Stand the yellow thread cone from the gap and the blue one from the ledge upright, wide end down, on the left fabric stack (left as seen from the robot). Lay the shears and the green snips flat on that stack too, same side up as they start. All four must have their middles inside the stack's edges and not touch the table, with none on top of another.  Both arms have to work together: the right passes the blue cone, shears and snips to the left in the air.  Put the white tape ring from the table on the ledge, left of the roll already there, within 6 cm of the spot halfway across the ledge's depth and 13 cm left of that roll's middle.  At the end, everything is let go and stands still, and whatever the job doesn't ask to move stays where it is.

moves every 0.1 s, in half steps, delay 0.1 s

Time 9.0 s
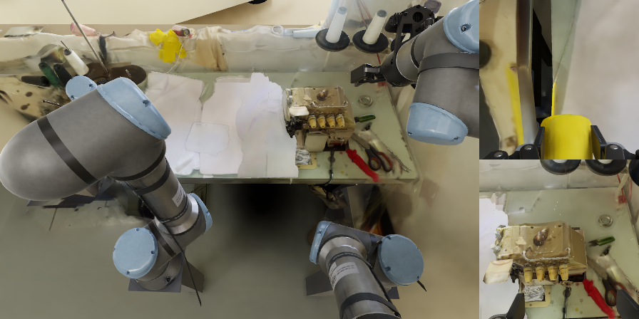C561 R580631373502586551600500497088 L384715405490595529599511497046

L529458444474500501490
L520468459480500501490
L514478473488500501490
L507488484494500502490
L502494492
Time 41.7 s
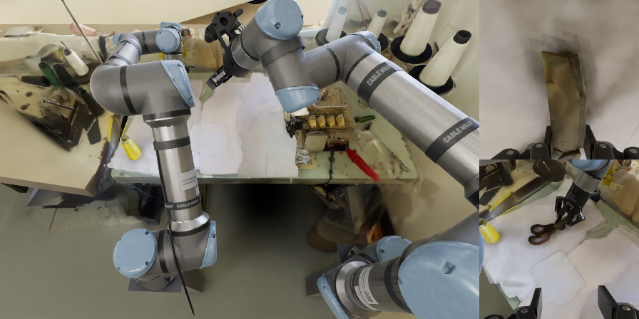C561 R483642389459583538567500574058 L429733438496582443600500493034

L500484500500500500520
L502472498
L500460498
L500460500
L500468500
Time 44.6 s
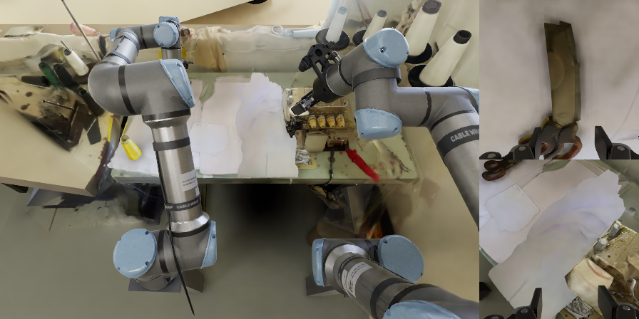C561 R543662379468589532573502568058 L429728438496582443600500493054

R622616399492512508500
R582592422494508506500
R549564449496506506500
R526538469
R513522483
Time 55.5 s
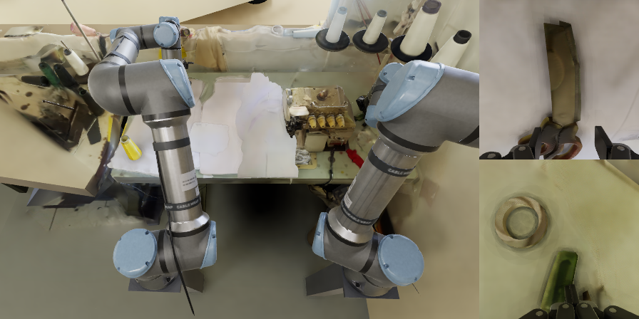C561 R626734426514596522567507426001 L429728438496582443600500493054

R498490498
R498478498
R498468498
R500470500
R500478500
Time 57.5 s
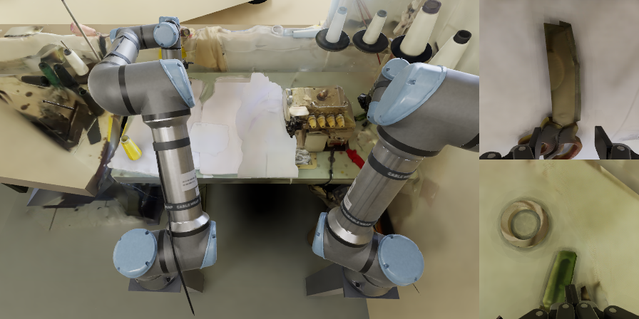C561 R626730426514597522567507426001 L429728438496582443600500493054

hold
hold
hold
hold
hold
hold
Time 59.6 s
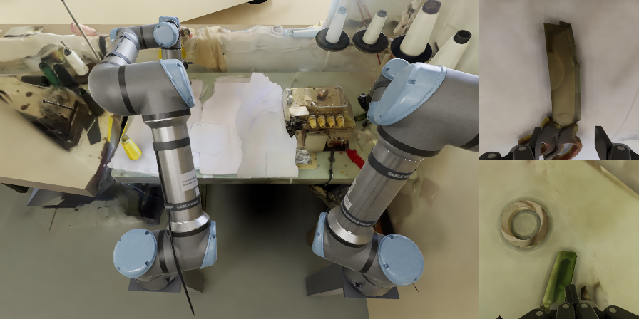C561 R626730426514597522567507426001 L429728438496582443600500493054

hold
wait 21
R500502502500504498540
R498502504498506498540
R498504506498510498540
R496504508496510498540
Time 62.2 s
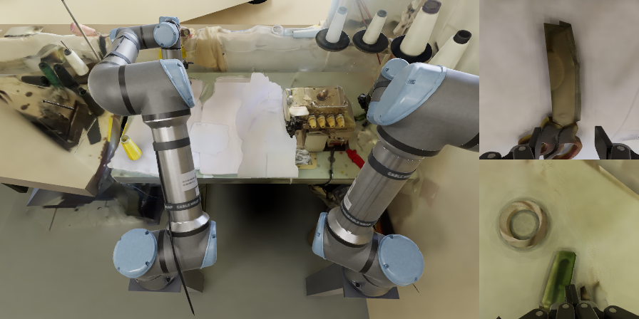C561 R626730426515596522566507425005 L429728438496582443600500493054

R496504508496510498539
R496504508496510498524
R498504506498508500509
R498504506498508500507
R498504506498508500500
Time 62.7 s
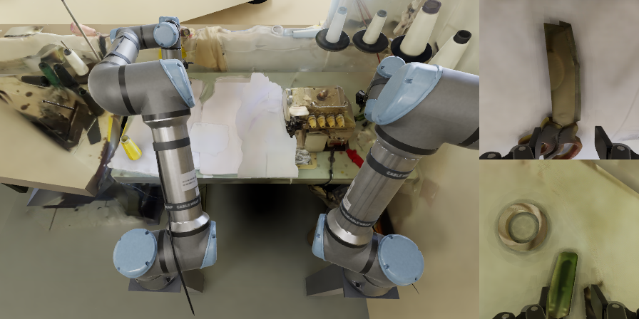C561 R626730427517597519562505422047 L429728438496582443600500493054

R498504506496510500500
R496502508496510498500
R496502508496510498500
R496502508496510498500
R496504508496510498500
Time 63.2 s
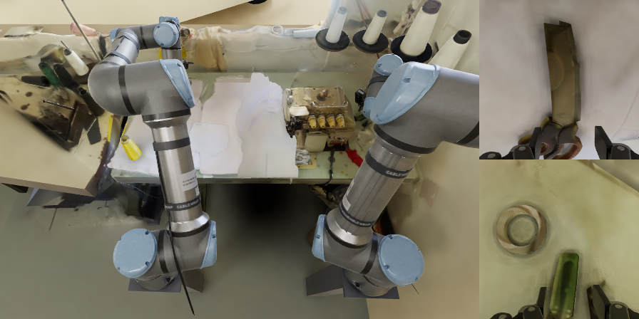C561 R625731428518597517558503419048 L429728438496582443600500493054

R498504506498508500500
R498502504
hold
hold
hold
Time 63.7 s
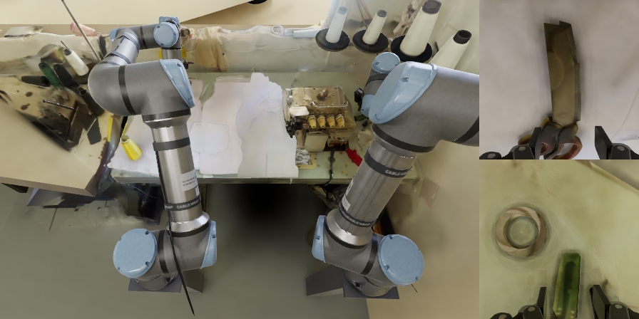C561 R625731428519597515555502416048 L429728438496582443600500493054

hold
hold
hold
hold
hold
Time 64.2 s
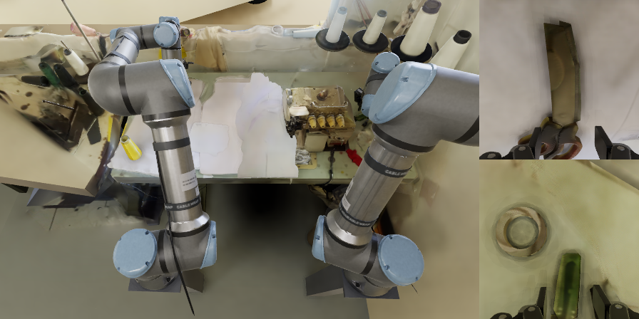C561 R625731428519597515555502416048 L429728438496582443600500493054

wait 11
R502508500
R502514502
R504520502
R504522502
R504524502
R504522502
R504520502
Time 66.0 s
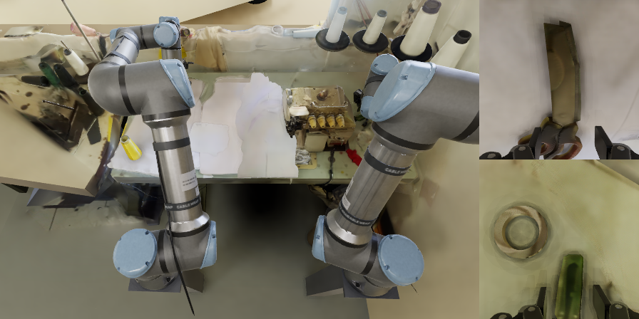C561 R625734429519597515555502417048 L429728438496582443600500493054

R504518502
R502514500498500500460
R502512498498500500460
R500510496496500502460
R500510496
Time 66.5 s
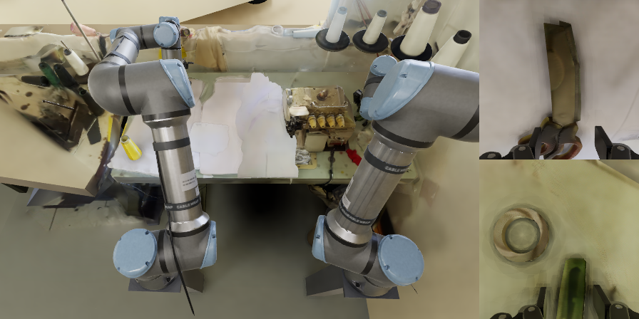C561 R626735430520597516555502417045 L429728438496582443600500493054

R496506492496500502460
R500500500500500500475
R500500500500500500475
R500500500500500500475
hold
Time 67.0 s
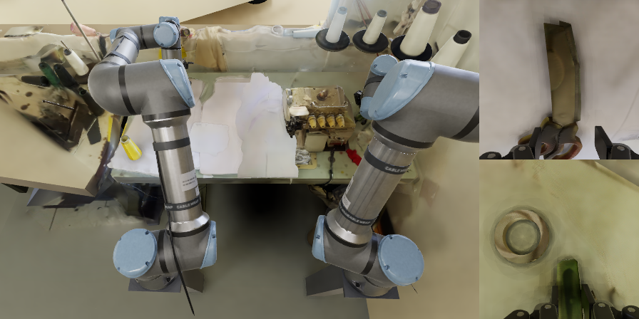C561 R626734430520597516555502417026 L429728438496582443600500493054

hold
hold
hold
hold
hold
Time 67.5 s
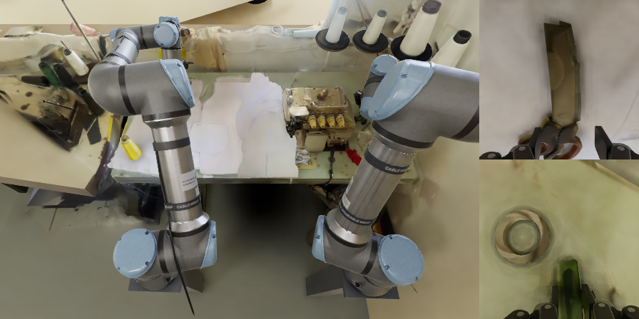C561 R626734430520597516555502417026 L429728438496582443600500493054

hold
hold
hold
hold
hold
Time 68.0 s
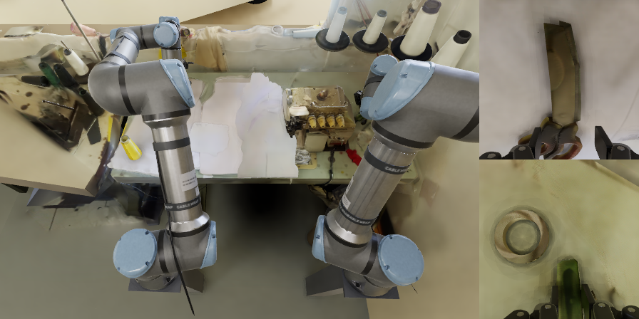C561 R626734430520597516555502417026 L429728438496582443600500493054

hold
hold
hold
hold
hold
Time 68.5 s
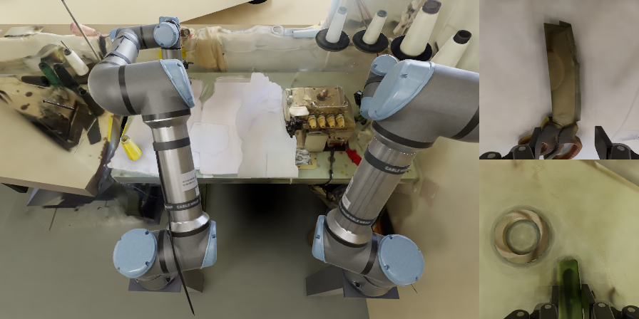C561 R626734430520597516555502417026 L429728438496582443600500493054

hold
hold
hold
hold
hold
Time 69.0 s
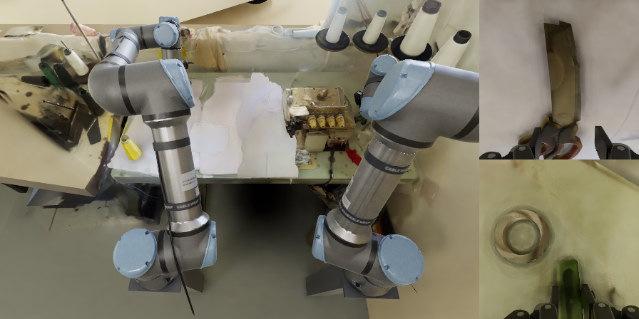C561 R626734430520597516555502417026 L429728438496582443600500493054

hold
hold
hold
hold
hold
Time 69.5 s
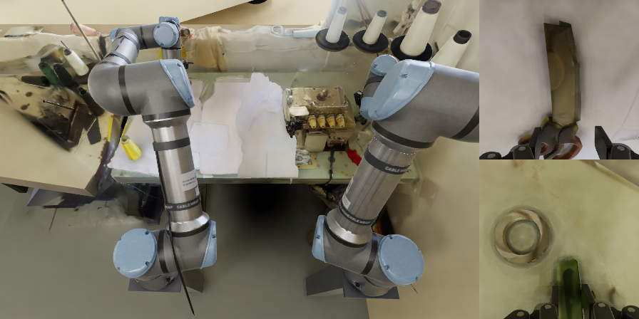C561 R626734430520597516555502417026 L429728438496582443600500493054

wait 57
R498500504
R496500508
R493500512
R493502514
R493502512
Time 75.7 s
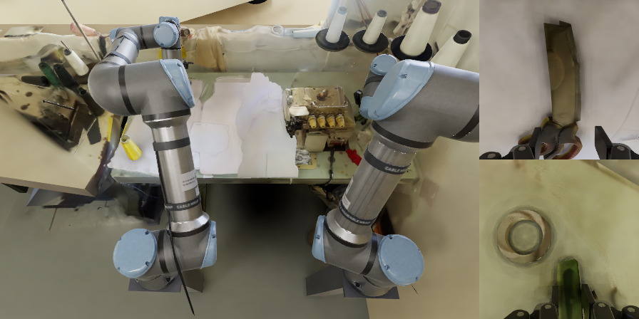C561 R625734431520597516555502417026 L429728438496582443600500493054

R495502510
R496502506500500500514
R498502504500500500511
R498502502500500500511
R500502502500500500511
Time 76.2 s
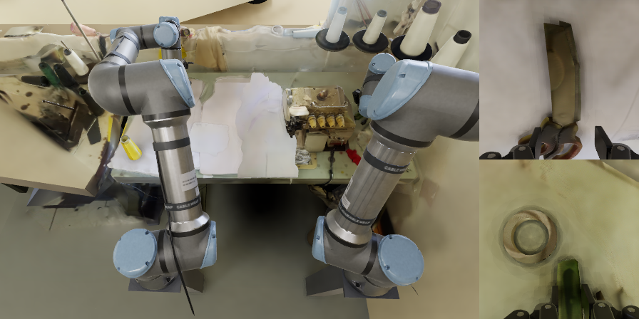C561 R625734432520597516555502417026 L429728438496582443600500493054

R500502502500500500511
hold
hold
hold
hold
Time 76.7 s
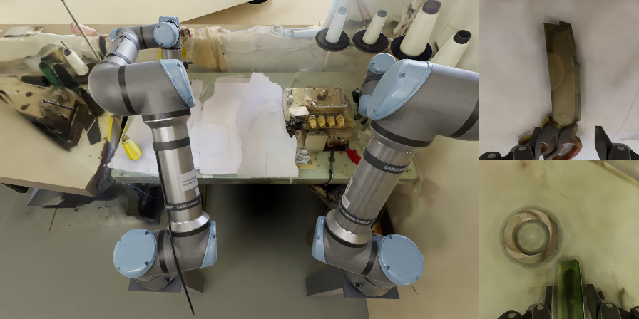C561 R625734432520597516555502417037 L429728438496582443600500493054

hold
hold
hold
hold
R498500498
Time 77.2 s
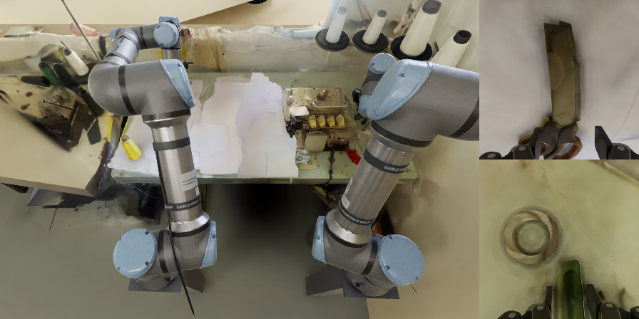C561 R625734432520597516555502417037 L429728438496582443600500493054

R496500496
R494500494
R492500494
R492500494
R490500493
R490500493500500502500
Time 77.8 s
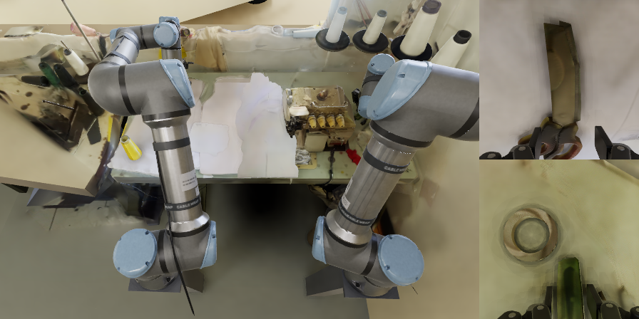C561 R624734432520597516555502417037 L429728438496582443600500493054

R490500493
R490500493
R490500493
R490500493
R490500493498500502500
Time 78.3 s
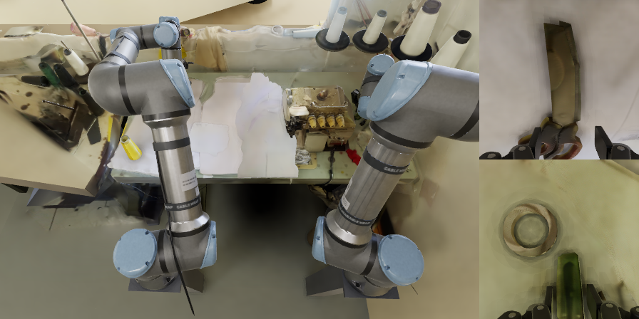C561 R623734431520597516555503416037 L429728438496582443600500493054

R492500496
R494500496
R496500498
hold
hold
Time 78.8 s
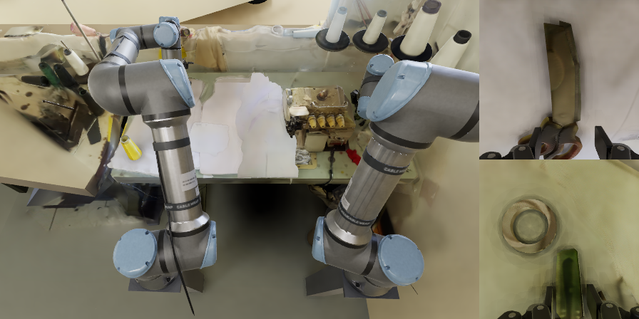C561 R623734430519597515555502416037 L429728438496582443600500493054

hold
hold
hold
hold
hold
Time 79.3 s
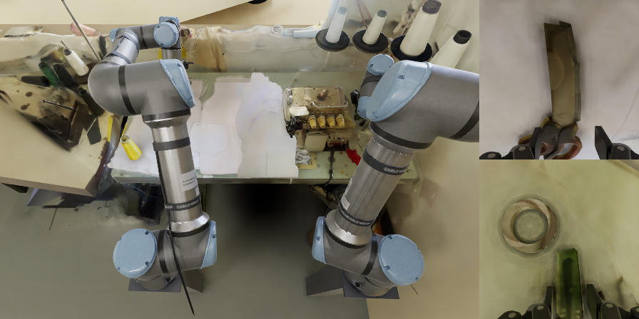C561 R623734430519597515555502416037 L429728438496582443600500493054

hold
hold
hold
hold
hold
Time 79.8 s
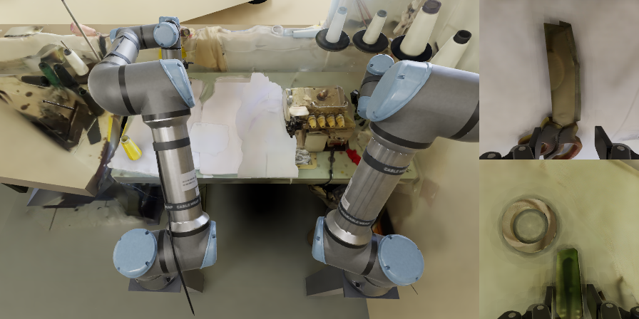C561 R623734430519597515555502416037 L429728438496582443600500493054

hold
hold
hold
hold
hold
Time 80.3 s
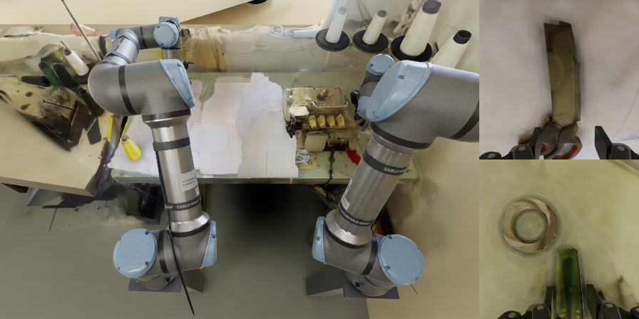C561 R623734430519597515555502416037 L429728438496582443600500493054

hold
hold
hold
hold
hold
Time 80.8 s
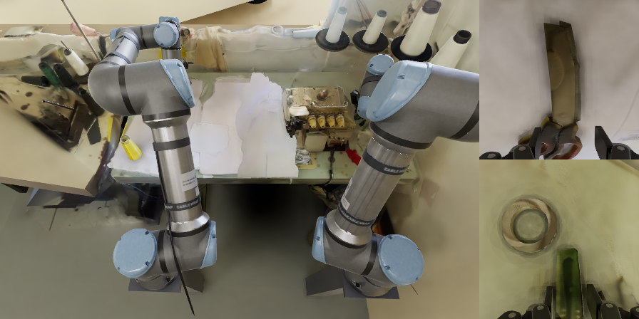C561 R622734430519597515555502416037 L429728438496582443600500493054

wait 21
R500500496500500502464
R505498490500500502464
R507498488500500502464
R511500485
R511500485500500500473
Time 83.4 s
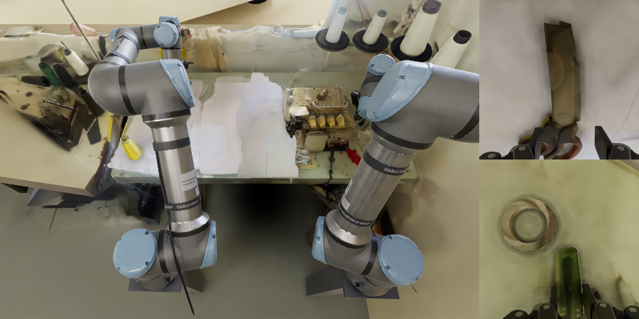C561 R623734430519597515555503416027 L429728438496582443600500493054

R511500485500500500474
R511500485500500500474
R511500487500500500474
R509500488
R509500488
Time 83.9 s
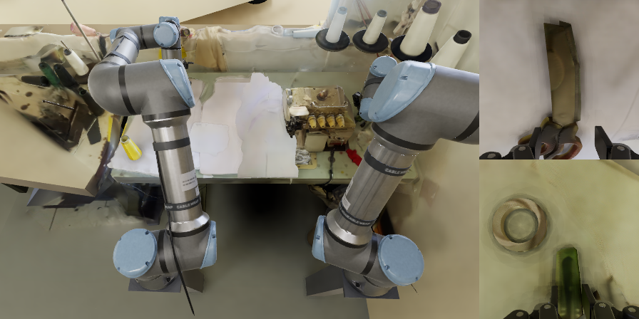C561 R624734428518597515555503417027 L429728438496582443600500493054

R509500490
R509500490
R509500490
R509500490
R506500492
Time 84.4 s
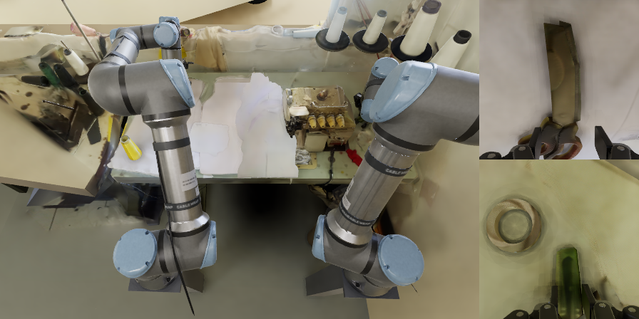C561 R625734426518597516555503417027 L429728438496582443600500493054

R506500492
R506500492
R506500492
R509500490
R509500490
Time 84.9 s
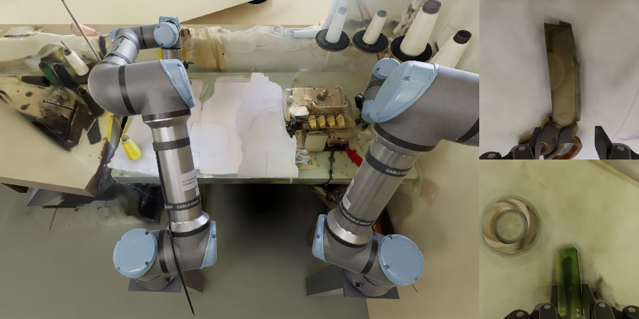C561 R626734426518597516555503417027 L429728438496582443600500493054

R506500492
R504500494
R502500496
hold
hold
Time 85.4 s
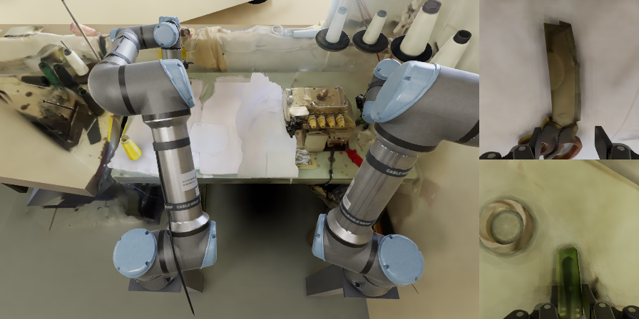C561 R626734425518597516555503417027 L429728438496582443600500493054

hold
hold
hold
hold
hold
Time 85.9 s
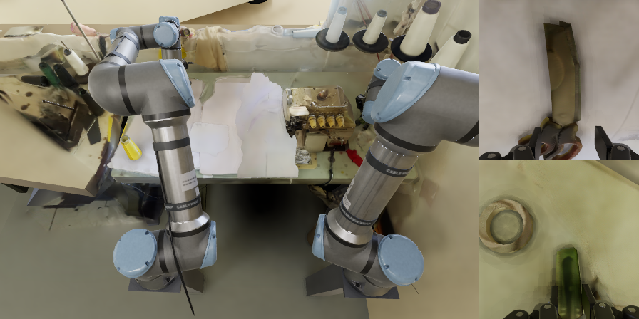C561 R626734425518597516555503417027 L429728438496582443600500493054

hold
hold
hold
hold
hold
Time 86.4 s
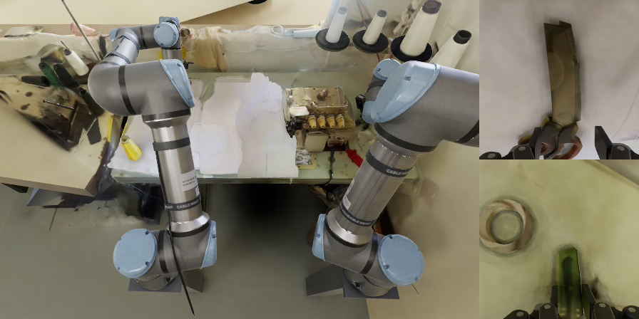C561 R626734425518597516555503417027 L429728438496582443600500493054

hold
hold
hold
hold
hold
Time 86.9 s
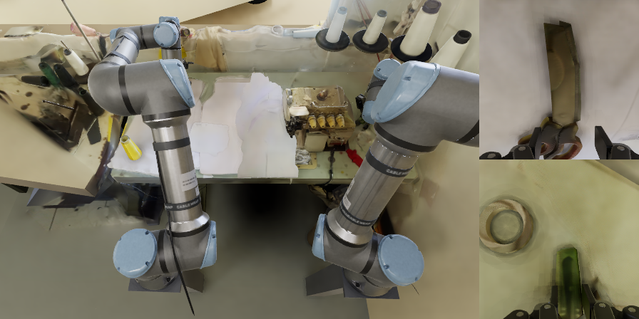C561 R626734425518597516555503417027 L429728438496582443600500493054

hold
hold
hold
hold
hold
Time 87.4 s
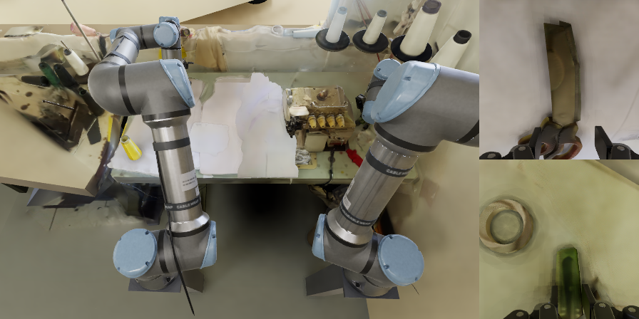C561 R626734425518597516555503417027 L429728438496582443600500493054

hold
hold
hold
hold
hold
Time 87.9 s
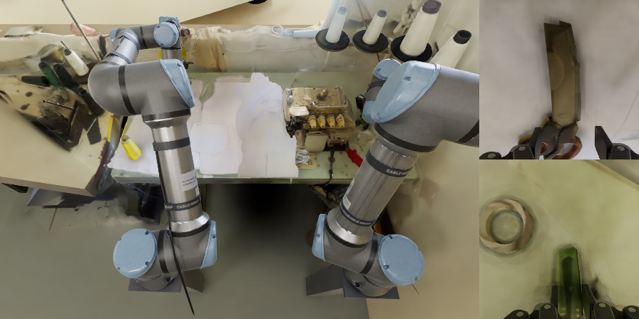C561 R626734425518597516555503417027 L429728438496582443600500493054

hold
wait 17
R502494498
R502488498
R500488500
R500490504
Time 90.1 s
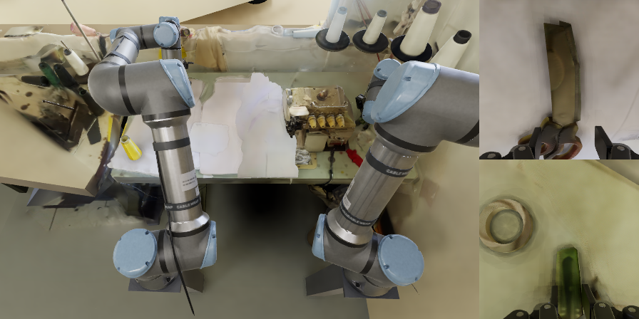C561 R626734425518597515555503417027 L429728438496582443600500493054

R500492506
R497494510
R497496510
R495496510
R496498508
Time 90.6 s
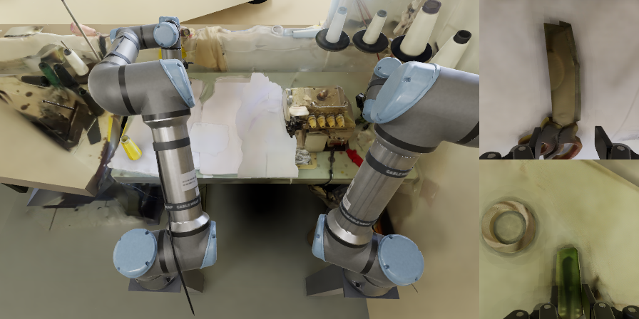C561 R626733425518597515555503417027 L429728438496582443600500493054

R496500508
R498500508
R498500508
R498500508
R498500508
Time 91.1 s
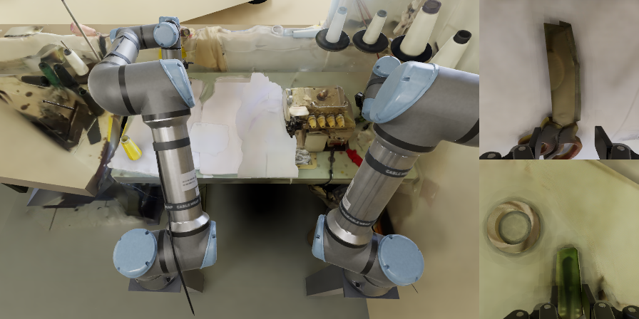C561 R625733426518597515555503417027 L429728438496582443600500493054

R496500508
R498500506
R498500504
hold
hold
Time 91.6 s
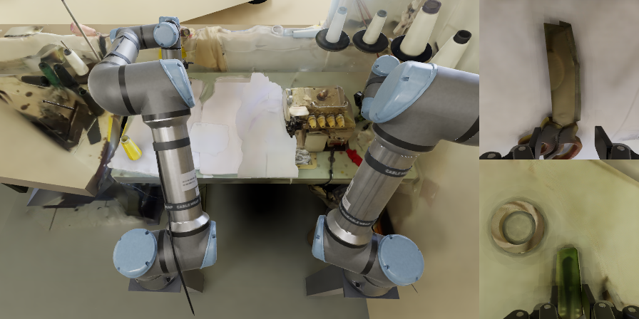C561 R624733427518597515555503417027 L429728438496582443600500493054

hold
hold
hold
hold
hold
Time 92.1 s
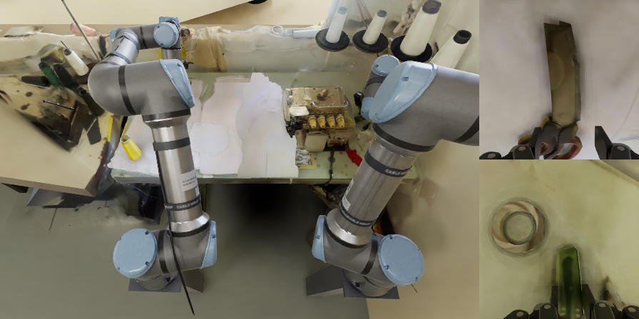C561 R624733427518597515555503417027 L429728438496582443600500493054

hold
hold
hold
hold
hold
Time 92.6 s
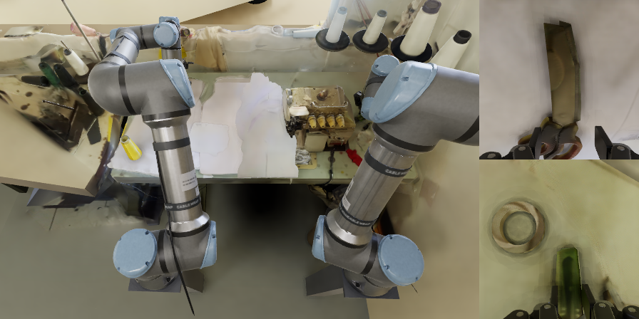C561 R624733427518597515555503417027 L429728438496582443600500493054

hold
hold
hold
hold
hold
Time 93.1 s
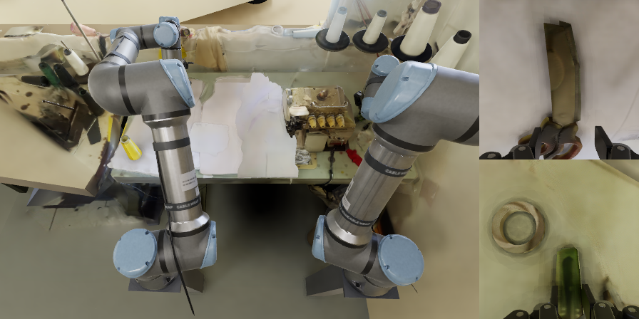C561 R624733427518597515555503417027 L429728438496582443600500493054

hold
hold
hold
hold
hold
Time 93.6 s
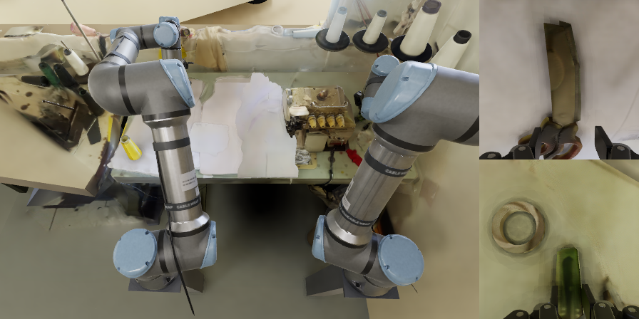C561 R624733427518597515555503417027 L429728438496582443600500493054

hold
hold
hold
hold
hold
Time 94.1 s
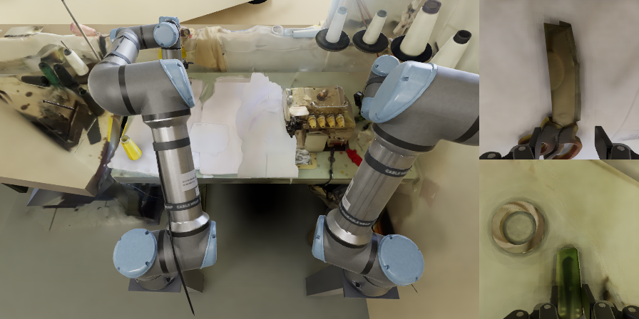C561 R624733427518597515555503417027 L429728438496582443600500493054

hold
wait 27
R500504502
R498508504
R498510504
R498510502500500500514
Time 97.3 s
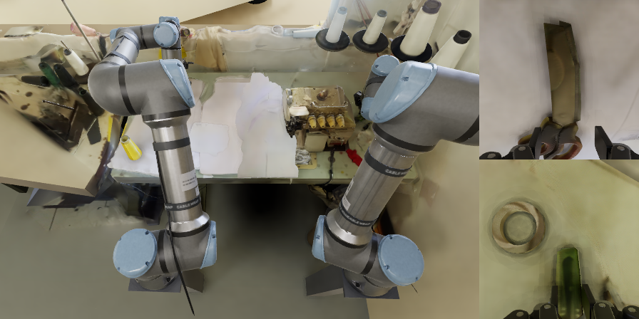C561 R624733428518597516555503417027 L429728438496582443600500493054

R498508502500500500506
R498506502500500500506
R498504502500500500506
R498504500500500500506
hold
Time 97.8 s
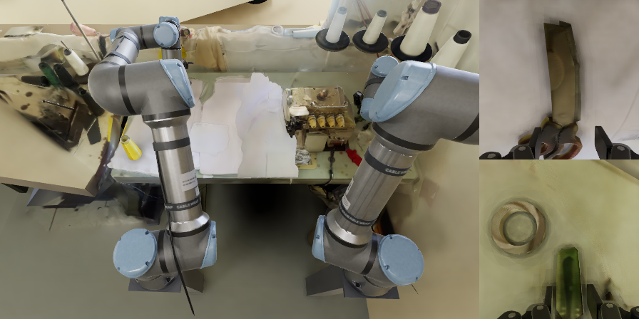C561 R624734428518597516555503416035 L429728438496582443600500493054

hold
hold
hold
hold
hold
